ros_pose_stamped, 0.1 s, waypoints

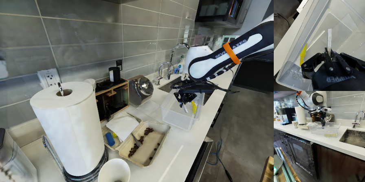R 530 -38 240, 2 -1 -100, 58 81 1, 11. Camera 252 525 635, 70 -53 -47, -59 -80 2
pose: {position: {x: 0.5298, y: -0.0376, z: 0.2396}, orientation: {x: 0.305, y: 0.952, z: 0.000, w: 0.010}}
gripper: {position: 0.0107}

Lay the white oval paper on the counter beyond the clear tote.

pose: {position: {x: 0.5292, y: -0.0372, z: 0.3253}, orientation: {x: 0.310, y: 0.951, z: -0.001, w: -0.001}}
gripper: {position: 0.0000}
